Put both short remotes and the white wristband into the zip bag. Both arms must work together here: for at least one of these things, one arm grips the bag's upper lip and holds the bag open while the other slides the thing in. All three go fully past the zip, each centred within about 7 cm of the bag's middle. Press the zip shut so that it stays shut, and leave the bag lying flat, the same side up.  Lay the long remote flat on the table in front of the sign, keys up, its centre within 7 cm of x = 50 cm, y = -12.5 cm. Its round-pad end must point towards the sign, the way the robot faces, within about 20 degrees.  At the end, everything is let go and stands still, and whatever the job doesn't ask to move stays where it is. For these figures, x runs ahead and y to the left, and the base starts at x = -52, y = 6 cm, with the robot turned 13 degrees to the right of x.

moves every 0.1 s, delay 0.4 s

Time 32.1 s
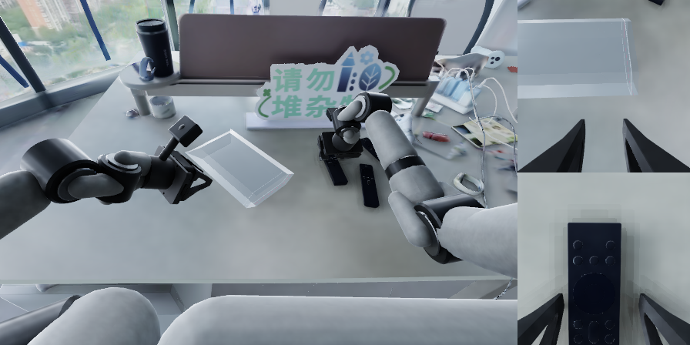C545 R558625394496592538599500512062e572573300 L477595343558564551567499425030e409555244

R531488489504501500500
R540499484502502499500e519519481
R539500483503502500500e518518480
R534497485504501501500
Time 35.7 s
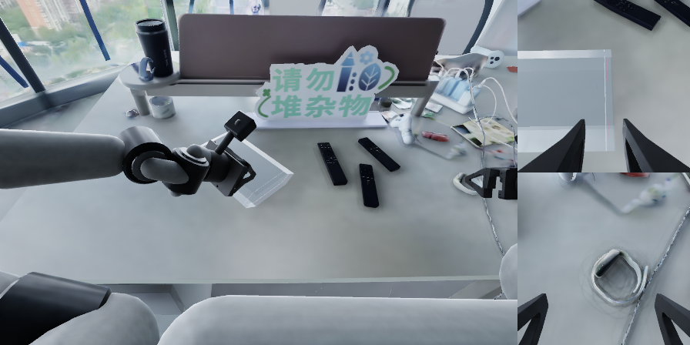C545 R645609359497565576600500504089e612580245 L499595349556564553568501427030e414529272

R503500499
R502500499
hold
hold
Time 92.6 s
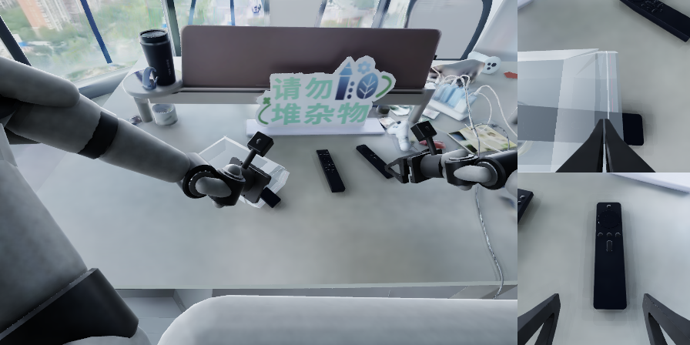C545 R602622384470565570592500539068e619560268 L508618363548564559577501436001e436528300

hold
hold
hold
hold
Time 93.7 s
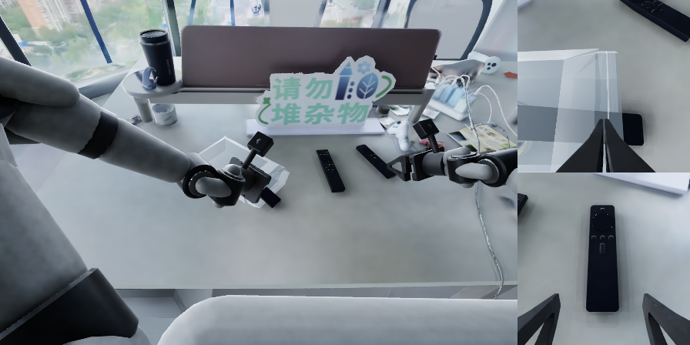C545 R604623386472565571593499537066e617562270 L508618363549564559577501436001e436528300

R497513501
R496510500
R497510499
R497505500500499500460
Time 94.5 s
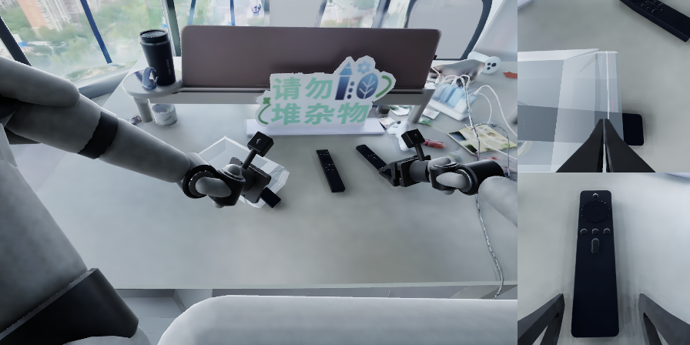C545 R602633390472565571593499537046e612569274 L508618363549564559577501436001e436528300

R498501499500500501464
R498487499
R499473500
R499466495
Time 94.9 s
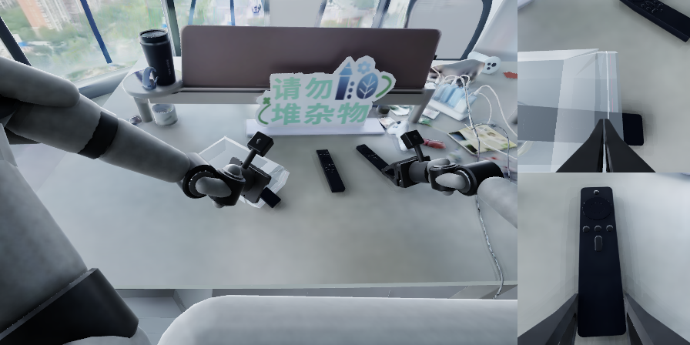C545 R602634390472565571593499537037e612569274 L508618363549564559577501436001e436528300

R499464492
R502478495
R505492499
R505500499
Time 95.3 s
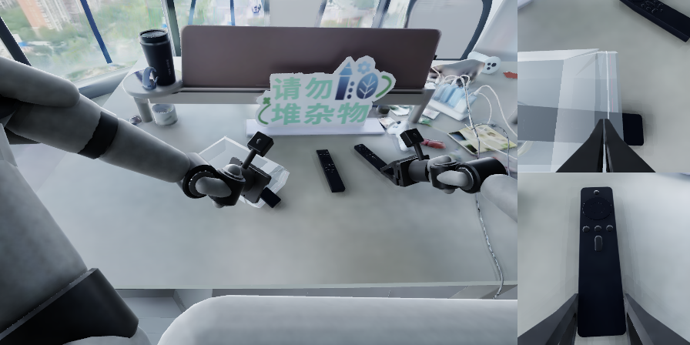C545 R599628388469565569592502539037e614566273 L508618363549564559577501436001e436528300

R503499500
R503499500
R503498501
R502499500
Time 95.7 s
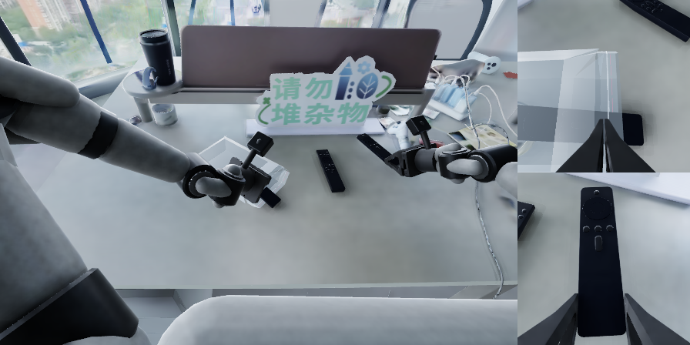C545 R599621387470564571592500539037e617562271 L508618363549564559577501436001e436528300

R501498500
hold
hold
hold
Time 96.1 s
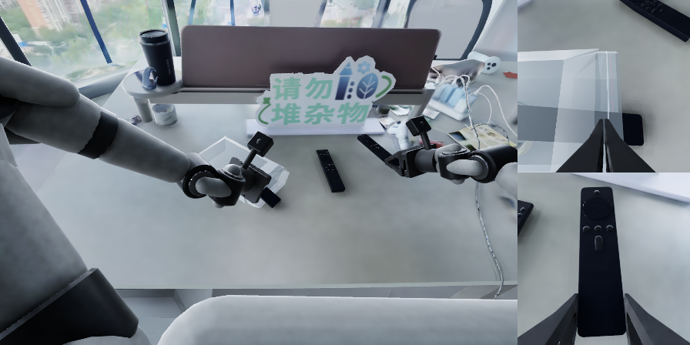C545 R599621387470564571592500539037e617562271 L508618363549564559577501436001e436528300

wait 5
R491500488500496500490
R482501476500493500490
R478503471500491500490 L500498500
R479504470500491500490
R479503469500491500490
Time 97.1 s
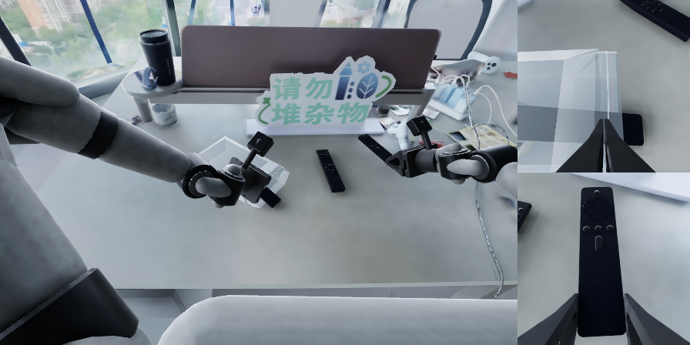C545 R599621387470565570592500539037e617562270 L508618363549564559577501436001e436528300

R478504470500492500490
R478505469500492500490
R477504468500491500490
R478504469500491500490
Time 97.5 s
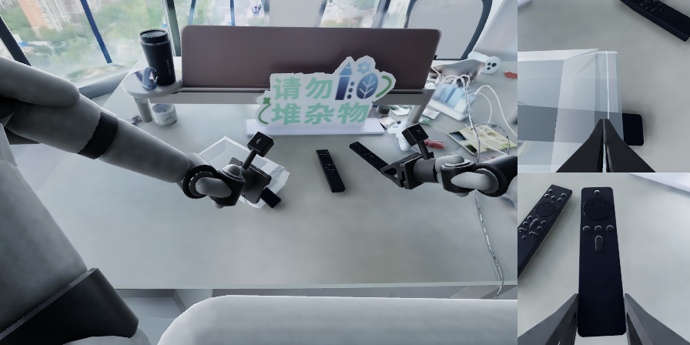C545 R590621375461564567586500550037e622556264 L508618363549564559577501436001e436528300

R479503470500492500490
R478503469500492500490
R477503469500491500490
R478504471500491500490
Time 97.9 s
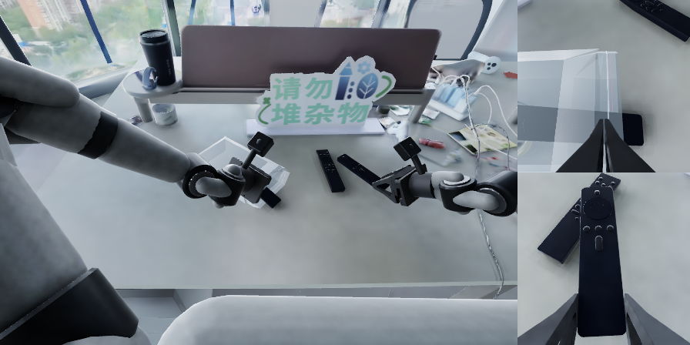C545 R581622363454563562580499560037e624548260 L508618363549564559577501436001e436528300

R478503472500491500490
R474504477500493501490
R471505481500495501490
R466507487
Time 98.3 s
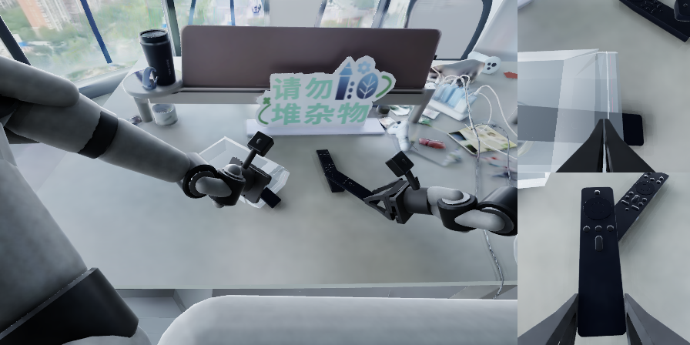C545 R572623352447563556572499569037e625543258 L509618363549564559577501436001e436527300

R462508491
R462506494
R463503502
R465501511
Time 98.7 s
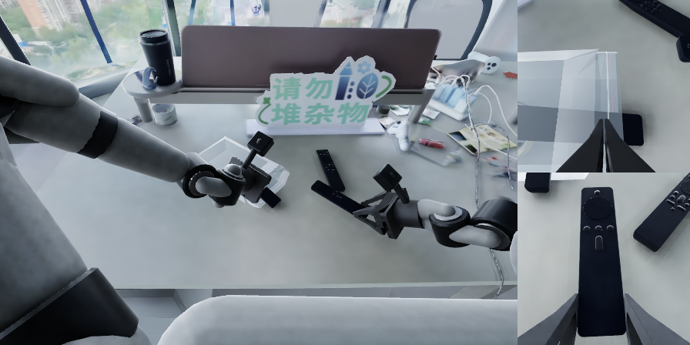C545 R562626344444564552568499574037e625545258 L508618363549564559577501436001e436527300

R465497519e485533513
R467495525e483528519
R471492529504500501490
R469491529504499502490
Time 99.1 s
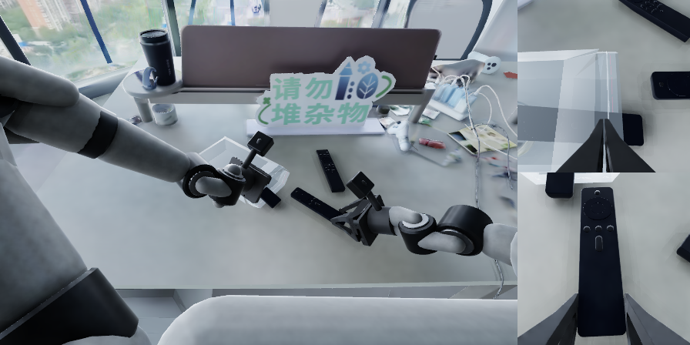C545 R550629343443564551567500574037e623557258 L508618363549564559577501436001e436527300

R467495524
R467496523
R468494521 L500501500
R470495520 L500502500
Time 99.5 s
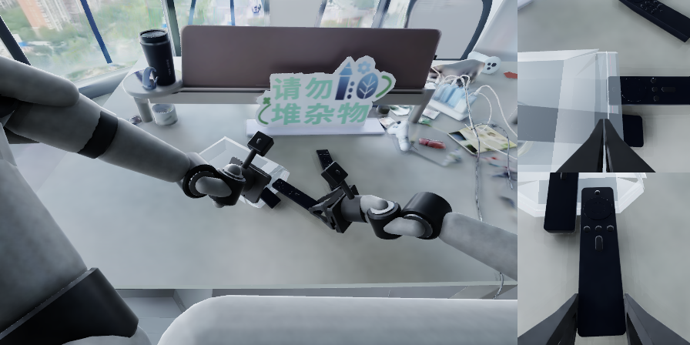C545 R539629352443563553568500573037e616569263 L508618363549564559577501436001e436527300

R472497517 L500503500
R472496517 L500504499
R477500513502499503490 L500505500
R481503509504498504490 L499507500
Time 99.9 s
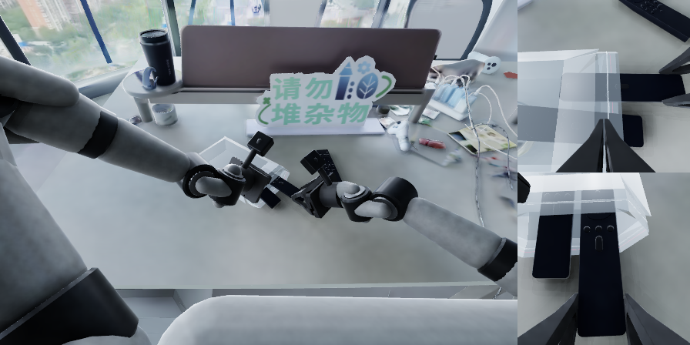C545 R527629363443563553568500573037e606579272 L508618363549564559577501436001e436528300

R486506504503498504490 L500506499
R489506502501498503490 L500504499
R491503499501498502514 L499502499
R493500498501498501511 L499502500
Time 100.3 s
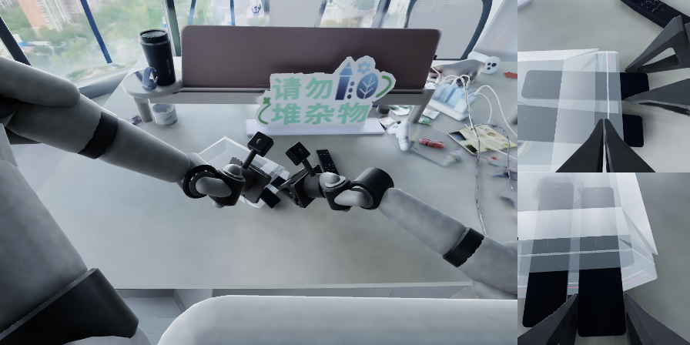C545 R521629370442560555568499573037e600582276 L508619363548564559577501436001e436528300

R493499498500499501510
R494499498
R494499497
R495499497
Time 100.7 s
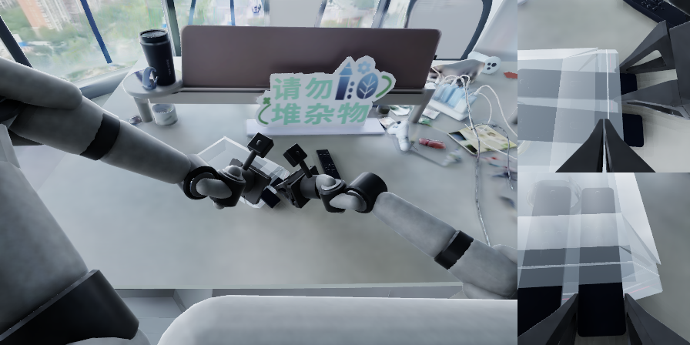C545 R519631371441558556568499573045e598584277 L509619363548564559577501436001e437528300

R497500498
R505499492502498503500
R513499486504498505500
R522503481504498504500
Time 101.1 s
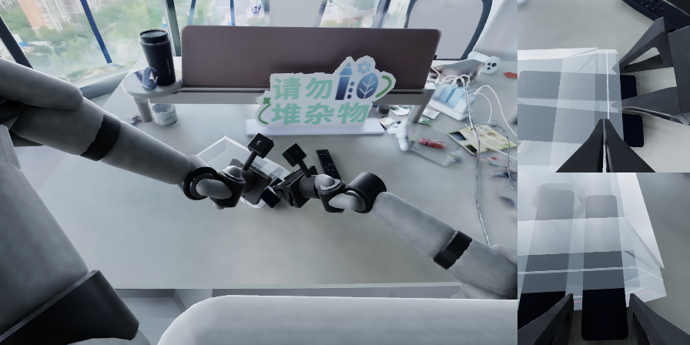C545 R519631370440558556568500573046e599584276 L509619363549564559577501436001e437529300

R524504483504499504500
R510503483504499505500
R497505483504499506500
R492502486504500505500
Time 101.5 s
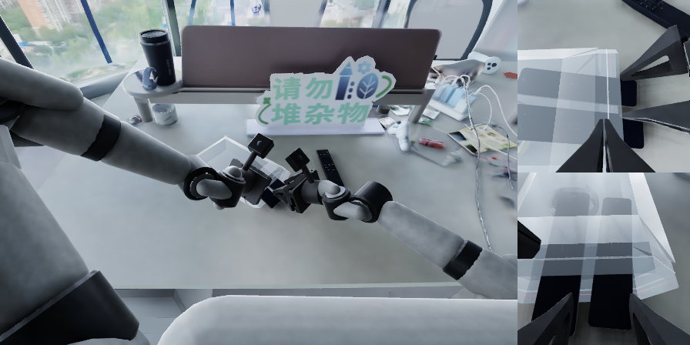C545 R520631366436552556566500575046e601584272 L509620363549564559577501436001e437529300

R493500490503500503500
R491499501503500502500
R488499510
R484498514502501502500
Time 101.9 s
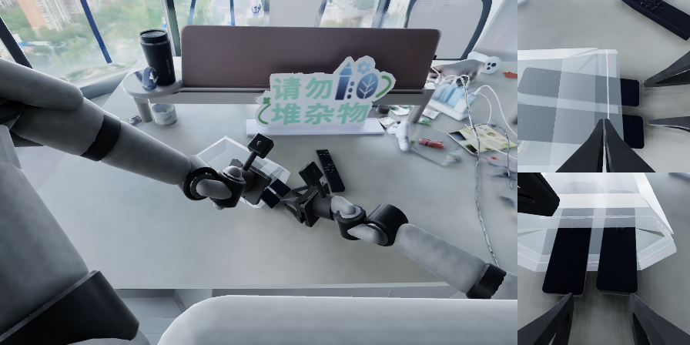C545 R522632360431543559565500576046e605585265 L509620363549564559577501436001e437529300

R483498513
R484498514501500502500 L501499499
R485498514 L501499499
R485499513502499502500 L501495499
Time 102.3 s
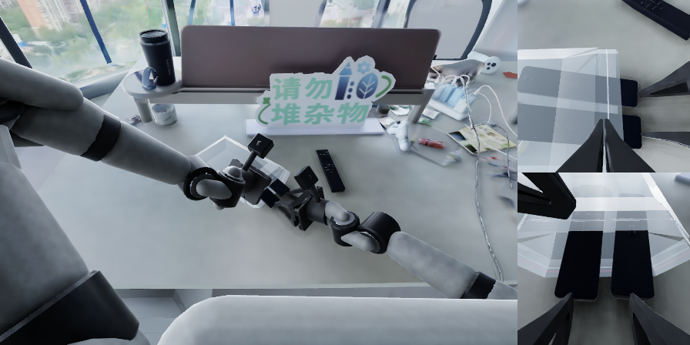C545 R518633361430539560565500576046e601588265 L508620363549564560577501436001e437529300

R485497512503499503500 L501492499
R485496511503500503500 L501491499
R485495511503500503500 L500490500
R488496510502500503500 L500493500
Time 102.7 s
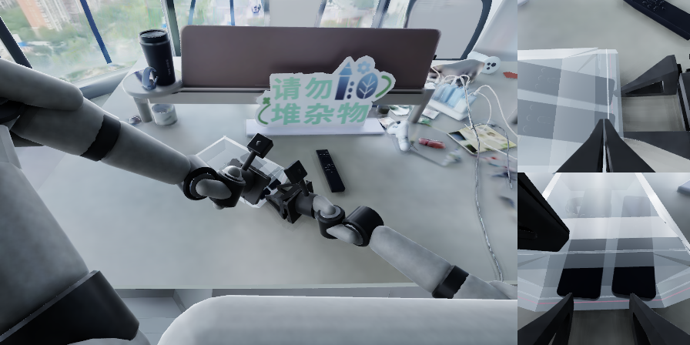C545 R512633366430537561566500575046e595591268 L508620363549564560577501436001e437528300

R491497507 L501495500
R508497494 L501498500
R521498483 L501499500
R527499480 L501500501
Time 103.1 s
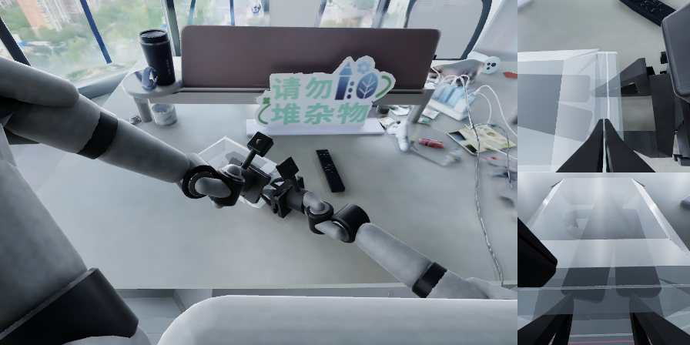C545 R507632371429531562566501575046e592593270 L508618363549564559577502436001e436528300

R519504487 L500500501
R517501491 L501500500
R514495491 L501501500
R516497492 L500502500
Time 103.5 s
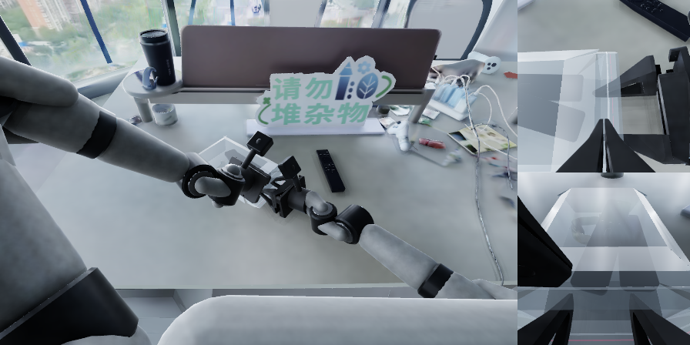C545 R510630366427530561564500576046e594592268 L508618363549564559577501436001e436527300

R515501494e508497489
R511499495 L500500501
R508498495 L501500501
R508499495
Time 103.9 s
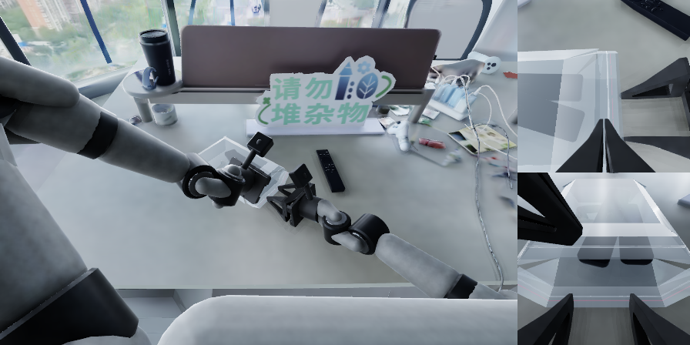C545 R516631362427531561564500577046e599590264 L508619363549564559577501436001e436528300

R509497496 L500500501
R508497497
R507498497 L500500501
R505498499
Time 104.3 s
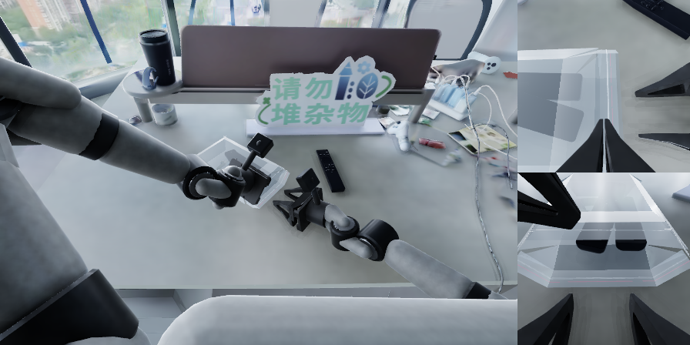C545 R519632359428532562565500576046e602590261 L508619363549564559577501436001e436528300

R503497501
R502497502
R502497502
R502497502
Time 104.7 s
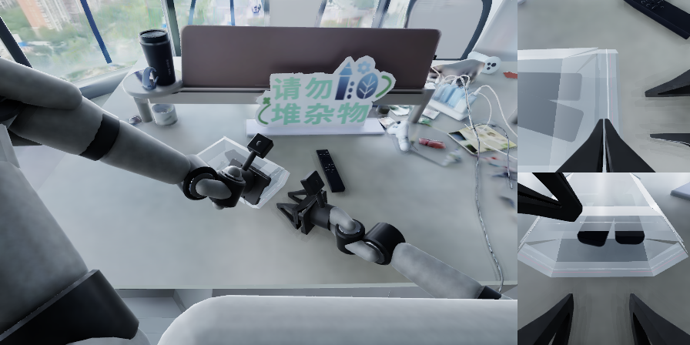C545 R521632358428532562565500576046e603589260 L508620363549564559577501436001e437528300

R502497502
R502498501
R501498500
hold
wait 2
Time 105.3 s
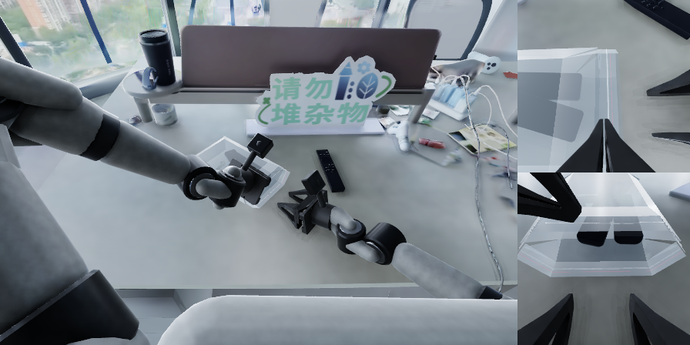C545 R521631358428531562565500576046e604588260 L508620363549564559577501436001e437528300

hold
R514493499 L500502500
R527487498 L500506500
R534486497 L500508499
R531485497497499496510 L500509499
R529484497493499492510 L500509500
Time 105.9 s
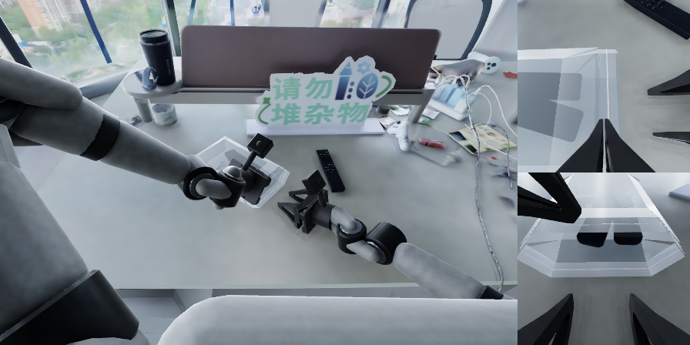C545 R523630358428531562566501576046e606586259 L508620363549564559577501436001e437529300

R528483499492499490505 L499510500
R530478503494499490508 L498513500
R530479503493499489507 L498516500
R519489501496500493500 L498517499
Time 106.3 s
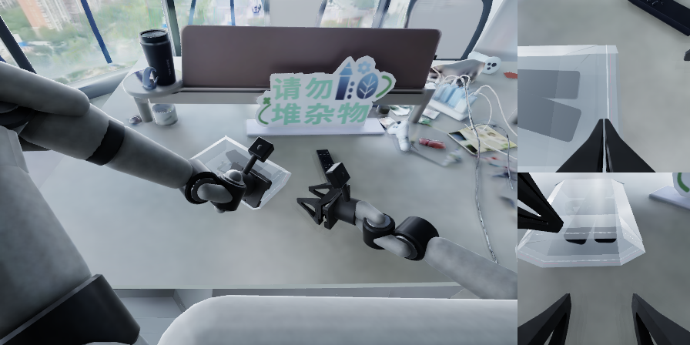C545 R535624356429537560566502575055e614576258 L509623363549564559576501435001e437531301

R506495501 L499517498
R499501498 L499516497
R498502498 L499516497
R498501498 L498514498
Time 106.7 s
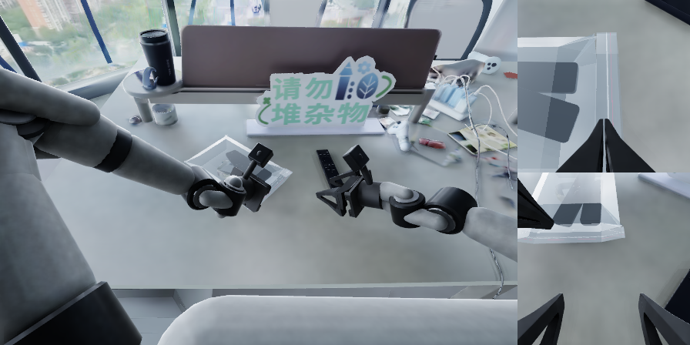C545 R546617358434549557566500575062e620563260 L509627364549563560576501436001e439534302

R499501498e500493504 L496514497
Re500492504 L495516495497500502499
R503499502 L495517494497499502499
R504496505 L494515493496499502499
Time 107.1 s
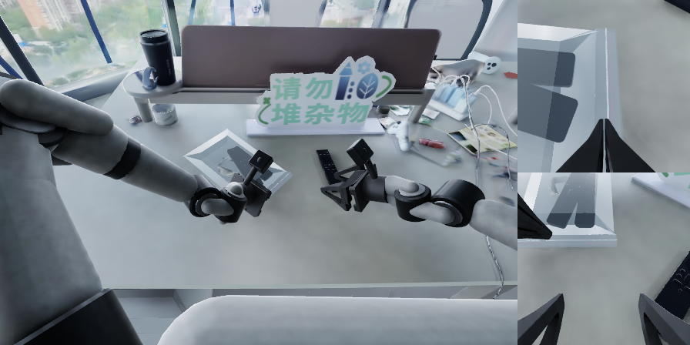C545 R547616359435550557566499575062e621560261 L510631365550561561576502435001e441537304

L493515492495499502499
L493506492495499502499
L493498492495499503499
L492490493496499503499
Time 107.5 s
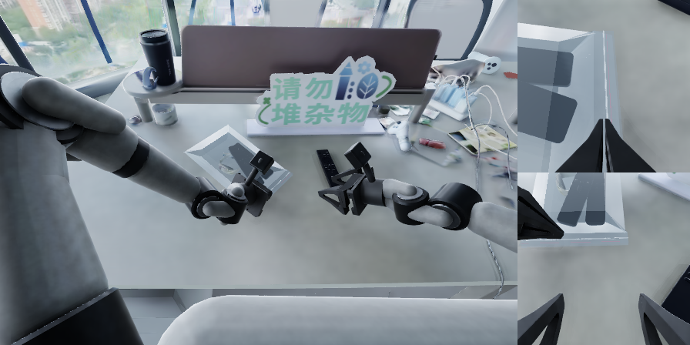C545 R546616355434550556565501576062e621559259 L511632363551560562576502435001e444536304

L495485495e486491491
L496490498499499501514e488497492
L497495501500499500512
L499500499500500500509
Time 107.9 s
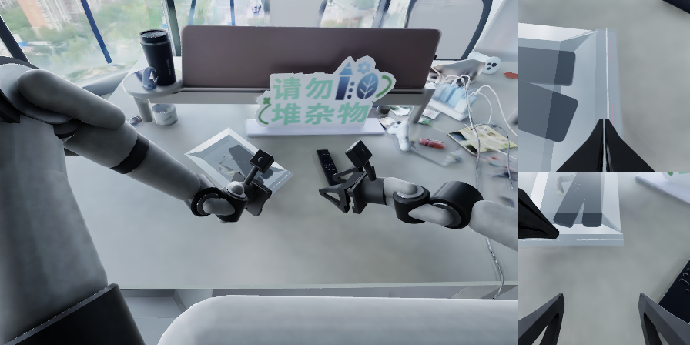C545 R546616358434550557565500576062e621559261 L510630364550563560576502435001e443535305

L499501498
L500501498
hold
L498485496
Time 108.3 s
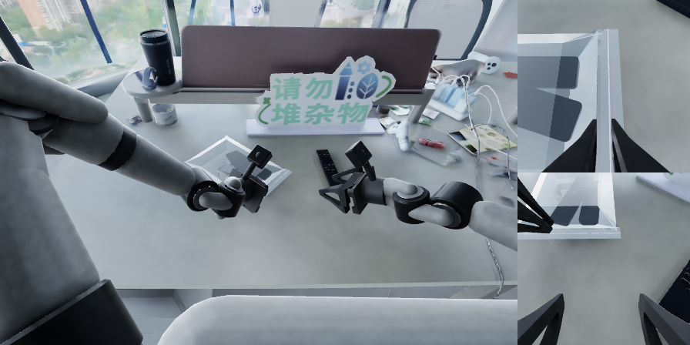C545 R546616358434550557565500576062e621559262 L508628364549564560577502436012e440533304

L495471494
L494470500
Re500493503 L491472501
Re500493504 L489475492
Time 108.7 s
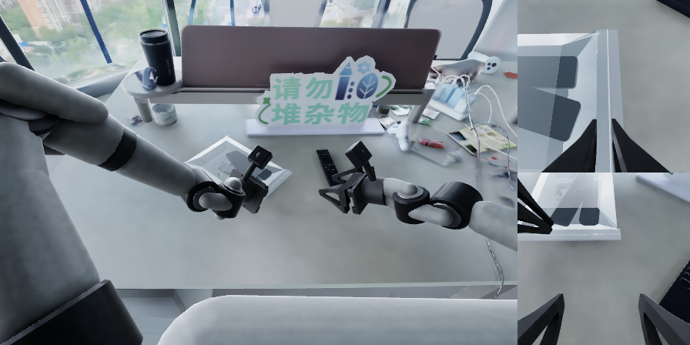C545 R546616358434550557565500576062e621559262 L509628363549564559576501435012e440532303

R501498502 L486476488e479486480
R500498501 L485477492e480489480
L487481493
L492488497
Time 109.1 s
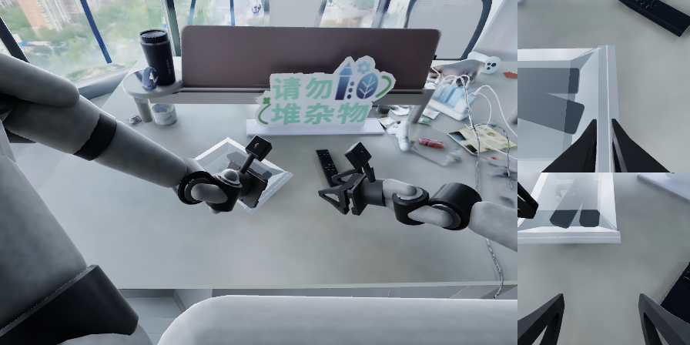C545 R546617357434550556565501576062e621558262 L507617358550564558576500434012e435525298

L494490498
L493491496
L493491495
L494490498
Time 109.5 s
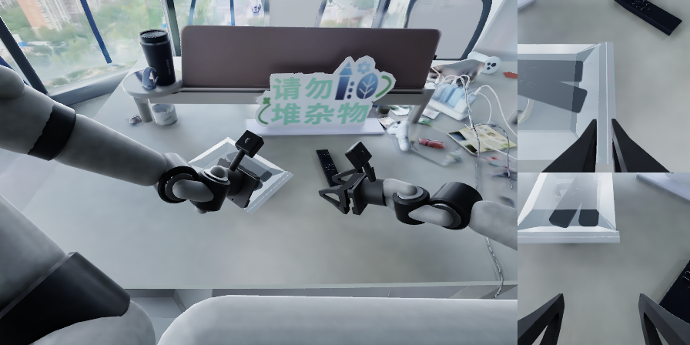C545 R546616358434550556565500576062e621558262 L503611355550564559576500435012e429521293

L494492498
Re500493503 L494492498
Re500493503 L495493497
R501497502 L496492498
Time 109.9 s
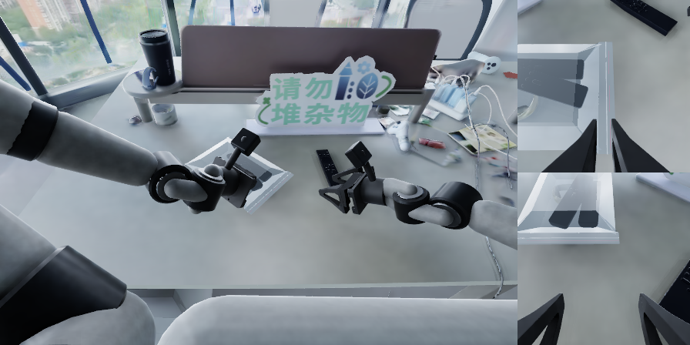C545 R546616358434550557565500576062e621558262 L501609353550564559576500435012e427520290

R501498501 L497494500
L499496502
hold
hold
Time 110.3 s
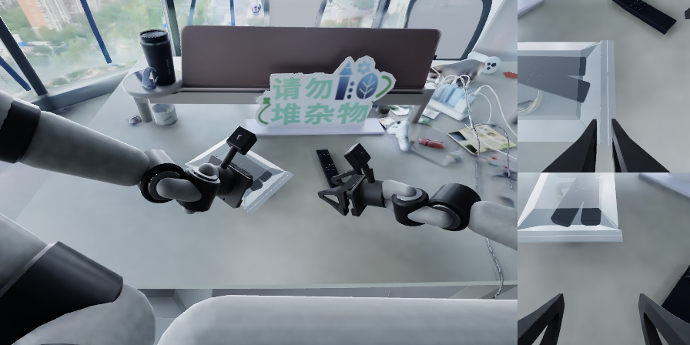C545 R546616358434550557565500576062e621557263 L499606351549565559576501435012e424520286

hold
hold
hold
hold
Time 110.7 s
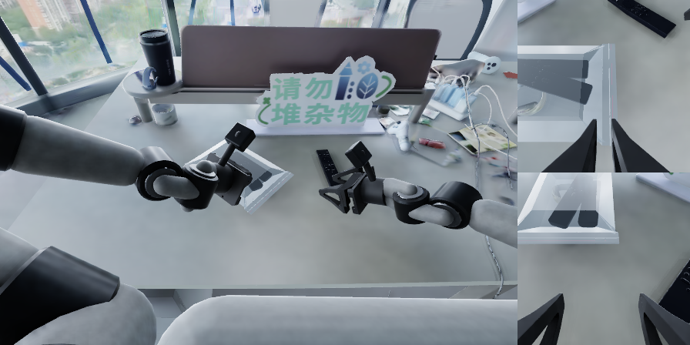C545 R546616358434550557565500576062e621556263 L499605352549563560577501436012e422522284

hold
hold
hold
hold
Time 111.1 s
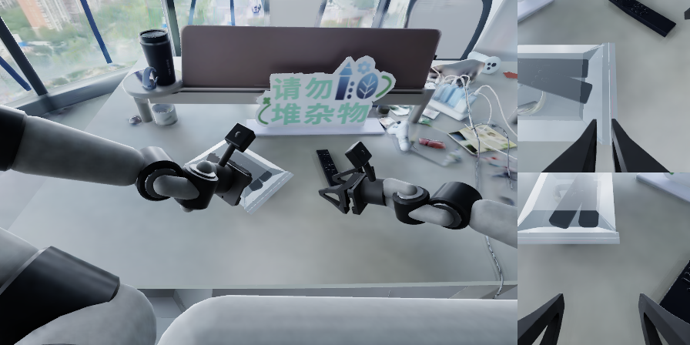C545 R546616358434550557565500576062e621556263 L499605351549564559577501436012e422522284

hold
hold
hold
hold
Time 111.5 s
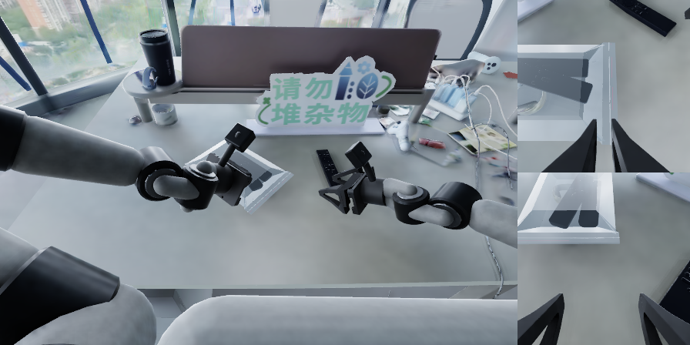C545 R546616358434550557565500576062e621556263 L499605351549564559577501436012e422522284

hold
hold
